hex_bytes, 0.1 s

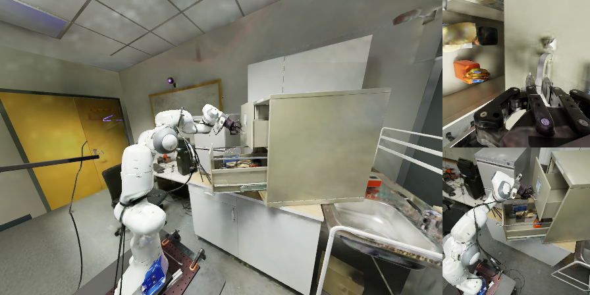R 162 125 963, 81 59 2, 59 -81 1, 13. Camera 658, -1 24 97, 100 6 0

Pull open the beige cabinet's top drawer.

7FB84485E800800800FFD
